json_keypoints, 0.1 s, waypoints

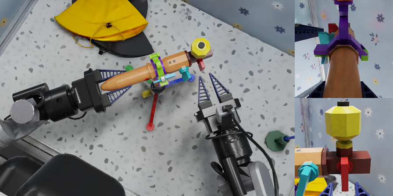R 480 -121 318, 67 74 1, 74 -67 2, 27. L 373 65 306, 74 -67 6, 67 74 1, 40. Camera 191 -101 1317, 16 9 -98, 48 -87 0
{"right": {"points": [399.8, -210.5, 316.1, 462.9, -105.8, 317.3, 497.4, -137.0, 318.3]}, "left": {"points": [284.0, 145.6, 299.4, 392.9, 87.3, 306.4, 352.7, 43.0, 306.0]}}

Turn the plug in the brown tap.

{"right": {"points": [399.9, -210.9, 313.6, 464.0, -106.8, 314.9, 498.1, -138.2, 315.7]}, "left": {"points": [284.5, 146.1, 299.4, 379.7, 72.7, 306.1, 366.2, 57.9, 306.0]}}
